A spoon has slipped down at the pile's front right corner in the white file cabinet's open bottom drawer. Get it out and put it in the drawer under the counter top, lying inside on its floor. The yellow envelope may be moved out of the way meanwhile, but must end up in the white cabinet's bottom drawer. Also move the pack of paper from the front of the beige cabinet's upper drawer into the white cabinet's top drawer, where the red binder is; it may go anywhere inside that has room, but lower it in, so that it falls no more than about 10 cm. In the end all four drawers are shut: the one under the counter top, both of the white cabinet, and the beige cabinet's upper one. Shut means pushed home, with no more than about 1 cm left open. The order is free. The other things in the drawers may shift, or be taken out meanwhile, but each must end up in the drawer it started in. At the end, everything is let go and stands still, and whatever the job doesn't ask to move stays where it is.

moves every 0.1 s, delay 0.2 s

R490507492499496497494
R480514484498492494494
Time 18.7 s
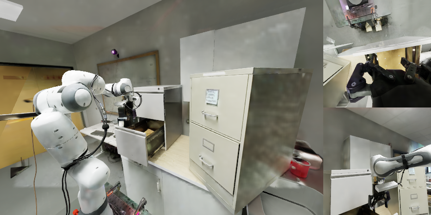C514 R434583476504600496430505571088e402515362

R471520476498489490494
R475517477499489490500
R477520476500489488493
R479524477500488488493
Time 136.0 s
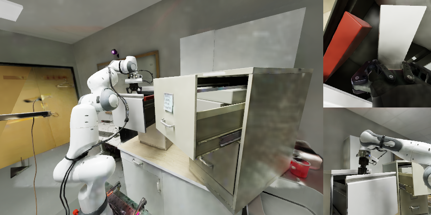C514 R438541512498600509401499485056e414525403

R512540497492502499490
R512534495495502500490
R512530493496501500490
R512526491496501500490
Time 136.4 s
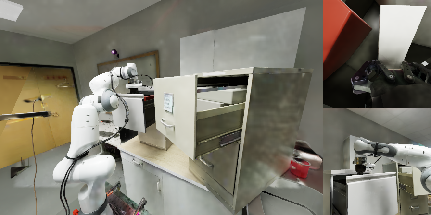C514 R438552514500600503401501486056e413527405

R511524489496501501490
R510523488496501501490
R510522488496501501490
R509524489496501501490
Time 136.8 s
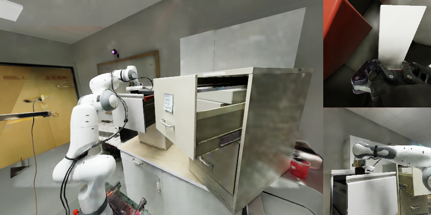C514 R439556514501600503401501486056e413526404

R509527490496501501490
R509529490495501501490
R509530491495501501490
R509529492494501501490
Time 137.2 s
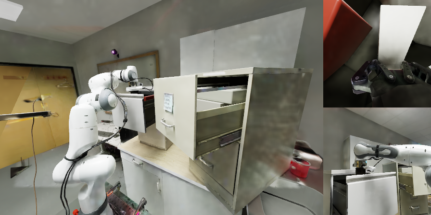C514 R439556514501600505401502486056e413524401

R509529492494501501490
R509529493493501501490
R509528493493501501490
R509528494493501501490
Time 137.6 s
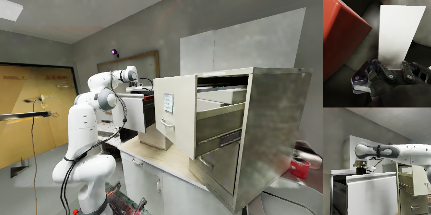C514 R439556513501600506401501486056e413523399

R508528494494501501490
R508527496494501501490
R508526497494501501490
R507526498494501501490
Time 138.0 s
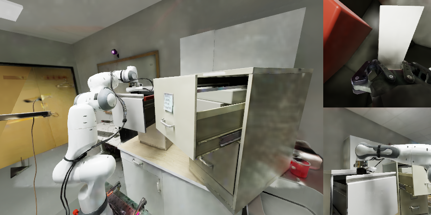C514 R439557512500600505401501486056e413523398

R507525498494501501490
R507525498494501501490
R503513499497500500524
R500501500500500500524
R500485501500500500524
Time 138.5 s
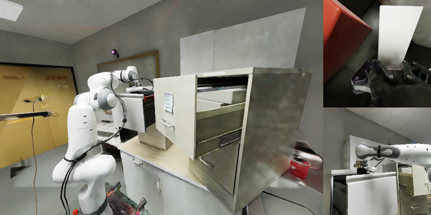C514 R439557512500600505401501486056e413523398

R502470502500500500518
R503460496500499500508
R504462492498499499500
R503466484502496497493
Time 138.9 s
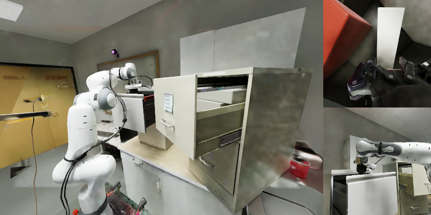C514 R438548513502599510401503485080e413523398

R502468477506492494494
R499468468508489491483
R494464461509486490489
R487466455507483489475
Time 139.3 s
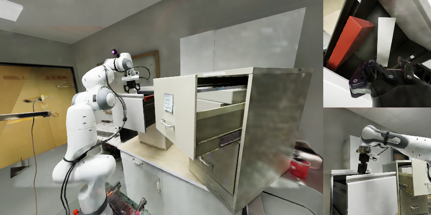C514 R437529509507598520402510483072e412521394

R484470454505482488484
R483484458503482487466
R482497462500483487476
R485509469498485488484
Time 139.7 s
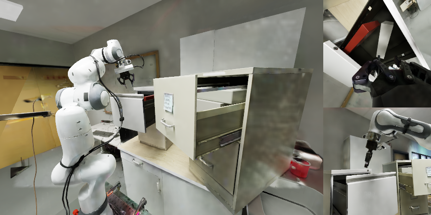C514 R431509496515592537407525474047e412516376

R483523470497485486475
R482532470496484485482
R485537474495486486482
R486547475495486486480
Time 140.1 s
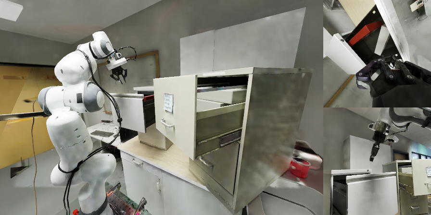C514 R424501485521587545415539464025e413514360

R488555476495485485490
R491558480495486485492
R493566484494487485500
R496572487494487486500
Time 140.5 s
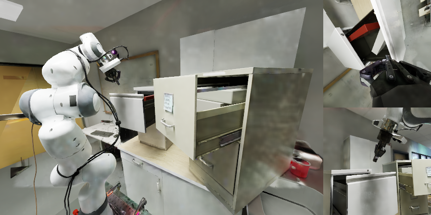C514 R416506477527582551427552455002e416517345

R498576491494487486500
R501579495494488486498
R503580498493489486499
R505581500493489487499
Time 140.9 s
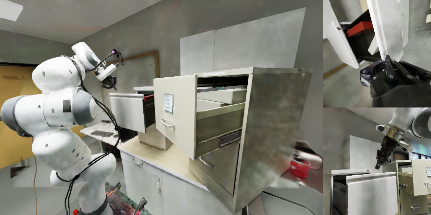C514 R412516473530578555438560450001e419520334

R507565500493492490499
R512550505493494493499
R517535510493497496499
R520528515493498497498
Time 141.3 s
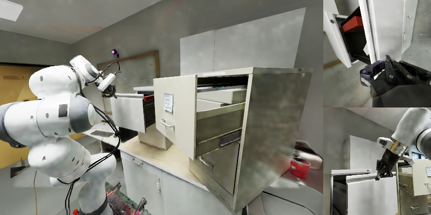C514 R410530473533574558448566445001e421523327

R523526520492499497499
R525526523492499497499
R525527526492500497499
R526526529492500497499
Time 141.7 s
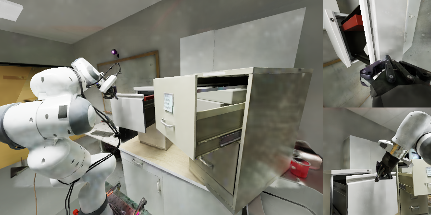C514 R413532476533573560451567445001e421523327

R527525531492500497499
R531524538492501497499
R536523544492501497499
R541523552493501496499
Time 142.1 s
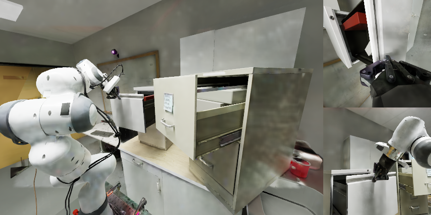C514 R416533481532573561451568445001e421522330

R546522560493501496499
R547522562494501496499
R549522563494502495499
R549522563494502495499
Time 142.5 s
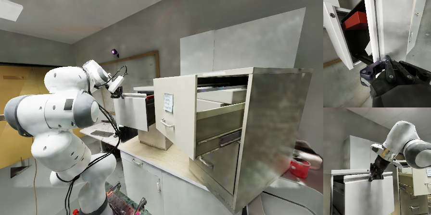C514 R421533490532572561451568445001e420519337

R548522561494502495499
R548522561494501495499
R548522561494501495499
R547522559494501496499
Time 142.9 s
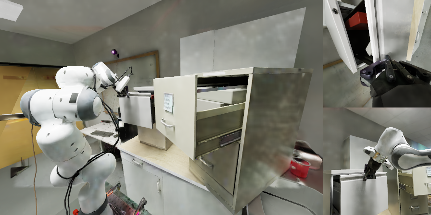C514 R428533501533571562452569446001e419517345

R548522560494502497499
R549522560495502497499
R548522559495501497499
R549522560495501497499
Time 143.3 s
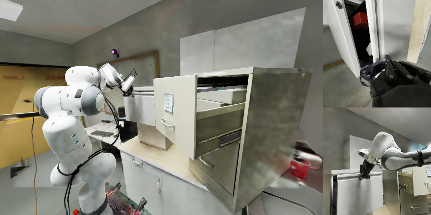C514 R435533513535570562453571447001e417515356

R550522561495501497499
R547522555495501497499
R543522548495502497499
R539522542495502497499
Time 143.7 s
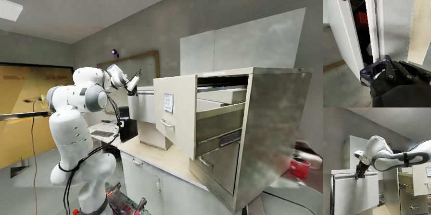C514 R442533525535570563454571447001e415515368

R535524535495501497499
R533528531493501498499
R534531530493501498499
R535531531493501498499
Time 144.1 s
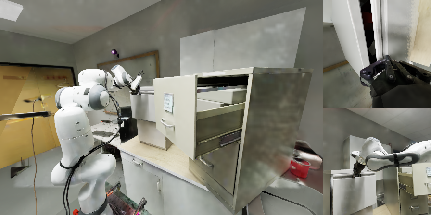C514 R447531534536568564455573449001e413516377

R534531530493501498499
R533531529493501498499
R532531526494501499499
R531531524494501499499
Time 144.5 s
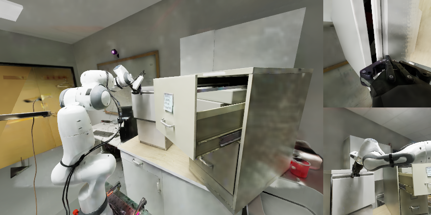C514 R450531538536568564455573448001e412517381

R530531523494501499499
R530531522494501498499
R530531522493501498499
R530531522493501498499
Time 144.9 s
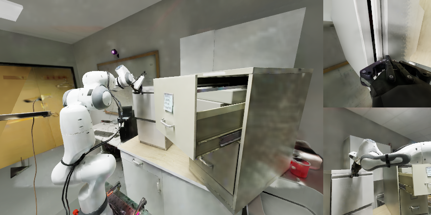C514 R452531541536568564455573448001e412518385

R528531520493501499499
R527531517494501499499
R525531514493501499499
R524531512493501499499
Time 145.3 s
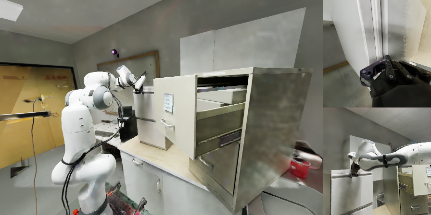C514 R454531544536568564455573448001e412519388

R523531511493501499499
R523531511493501499499
R522531510493502499499
R521531508493502499499
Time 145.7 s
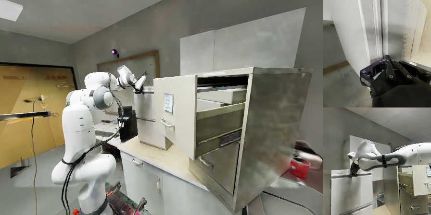C514 R454531545536568564455573448001e412519390

R520531506493501499499
R520531505493501499499
R519531504493502499499
R519531504494502499499
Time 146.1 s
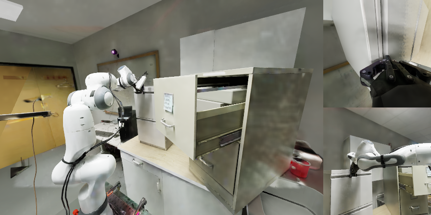C514 R455531546536568564455573448001e412520391

R519531504494502499499
R510524495494502499499
R500517485494502499499
R491510476493502499499
R489509474494502499499
R487506462494503501499
R489507451494504502499
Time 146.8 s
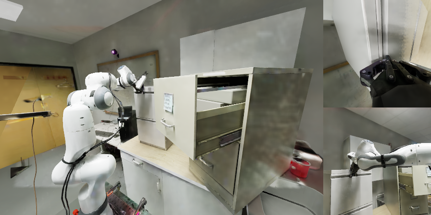C514 R454529544537568563456573447001e412519389

R492509442494505502499
R493512450494505502499
R496515447494505502499
R499518446494505503499
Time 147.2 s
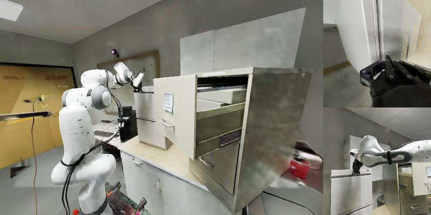C514 R452525534539569561454572448001e413517381

R502519442493506503499
R502520449494505502499
R502519447494506502499
R502519445494506502499
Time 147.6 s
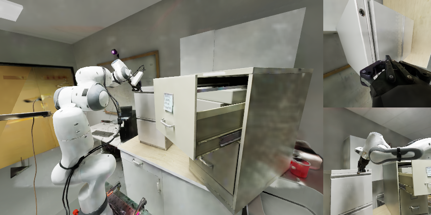C514 R453523522540571558451570449001e414515371

R503518441494506502499
R502518450495505501499
R504517448495506501499
R505518446495506501499
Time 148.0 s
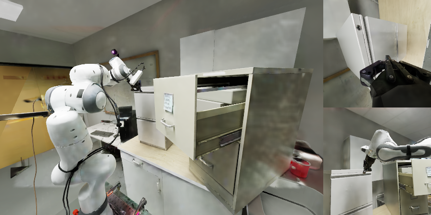C514 R454523512541572556448569449001e416515362

R506518443494507501499
R504518451495506500499
R504517450495506500499
R505517448495506500499
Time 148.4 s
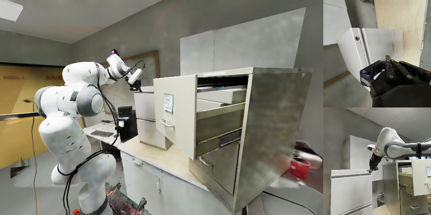C514 R456521498542574553444567451001e417515351

R507517444495507500499
R506517452495506500499
R506516450496506500499
R506516449495507500499
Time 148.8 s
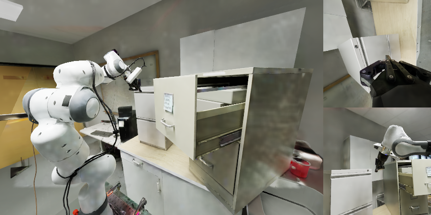C514 R458520487543575551442566452001e417517343

R507516445495508500499
R505516453495507499499
R506516452496506499499
R507516451496507499499
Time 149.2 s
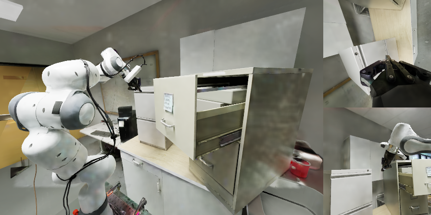C514 R460519475544576548439564454001e417519335

R508516446496507499499
R507516454496507499499
R507515453496507499499
R508515452495507499499
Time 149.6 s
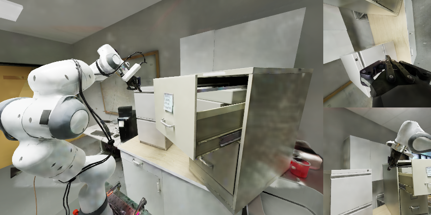C514 R462518461546576546436564457001e417523326

R509515448495508499499
R508515457495506499499
R509515455496506498499
R510515454496506498499
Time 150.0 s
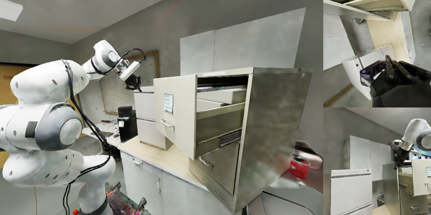C514 R464517450547577543434563460001e416527319

R512514449495507498499
R510515457495506498499
R512514456495506498499
R514514455494505497499
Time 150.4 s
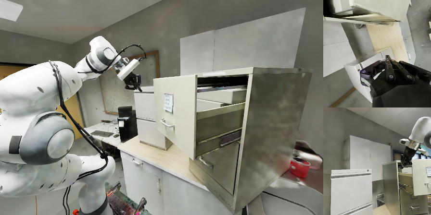C514 R468516437549577541431563465001e414531312

R517513451494506497499
R514513459494505498499
R516513459494505498499e497515483
R520513459494505498499e498515484
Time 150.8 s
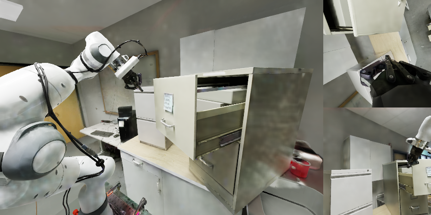C514 R472514425552576539429564469001e412535307

R524513456494505498499
R521514464494504499499
R524513465495504499499
R528511465494505499499
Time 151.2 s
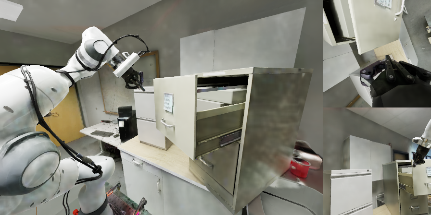C514 R476514415554576536429564472001e411539304

R532511465494505498499
R528511473494504499499
R523511481494503499499
R519510490494502499499
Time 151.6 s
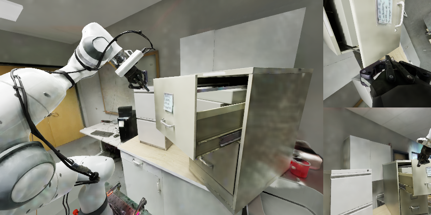C514 R484513406556575534428565475001e411541301

R517510495494502499499
R517510499494501499499
R518509503495501499499
R519508506495500498499
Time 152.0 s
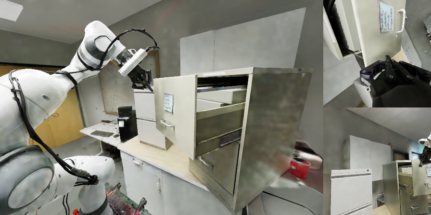C514 R489514402557576532427565477001e411542301

R520508509495500498499
R520508511495500498499
R519507512495499498499
R521507514495499498499
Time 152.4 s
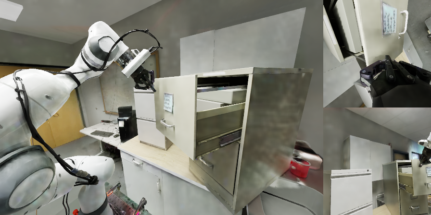C514 R493514402558575532427565478001e411541301

R522507515496499498499
R534507520496499497499
R547506527497499496499
R545506526497499496499
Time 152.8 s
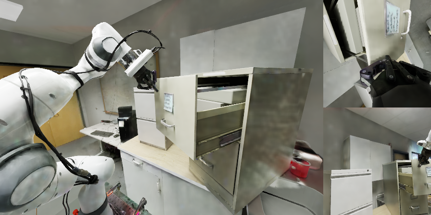C514 R495514403558575532428565477001e412540302

R553506530497500495499
R557506532497500494499
R559506533497500494499
R561506535497500493499
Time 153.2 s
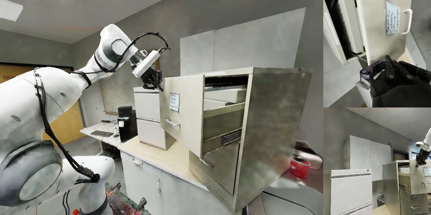C514 R503514407559574533429566478001e415538304

R562506535497500493499
R562506535496500493499
R562505535496500494499
R561505535497500494499
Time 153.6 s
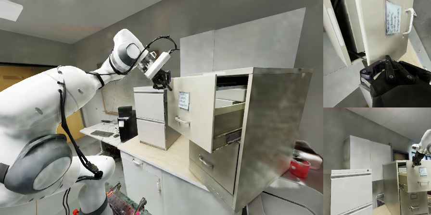C514 R518514414562571535431570480001e420534309

R560505535497500494499
R560505535497500493499
R560505535497500493499
R559505535496500493499
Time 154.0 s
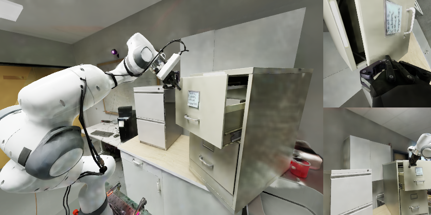C514 R529514420563569536433572481001e425531315

R554504533496500493499
R550504531496500494499
R542504527496500495499
R536504524495500496499
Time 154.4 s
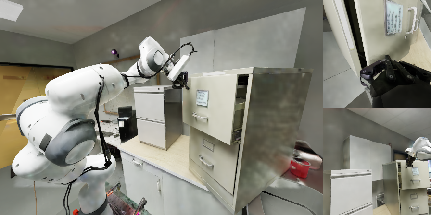C514 R543514426566566537435574482001e430528322

R531504521495500496499
R528504520496500497499
R526504519496500497499
R524504518497499497499
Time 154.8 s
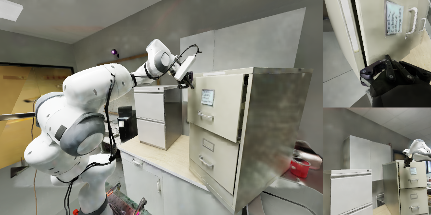C514 R551514430567565536437575482001e434526328

R522504517497499498499
R519504516497499498499
R518504515497499498499
R517504515497499498499
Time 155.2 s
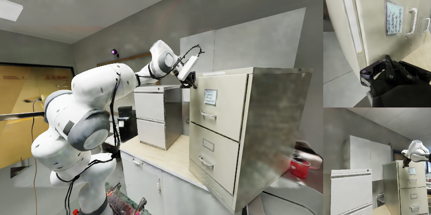C514 R556514432568565535437575482001e436525332

R515504514497499498499
R515504514498499498499
R515504514498499498499
R515504514498499497499
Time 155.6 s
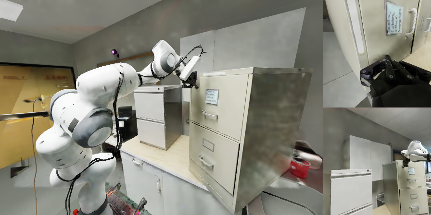C514 R558514433567565535437575482001e437524335

R515504514497499497499
R515504514497499496499
R515504514497499496499
R515504514497500496499
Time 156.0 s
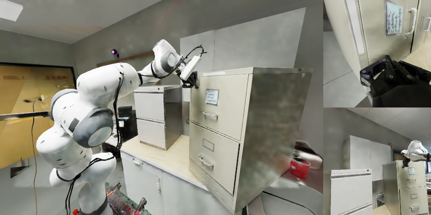C514 R558514433566566535436574481001e438524335

R515504514497500496499
R515504514497500496499
R515504514498500496499
R502501507498500496499
R490498499498500496499
R486497496498500496499
R473499489497500497499
R464504485497499499499
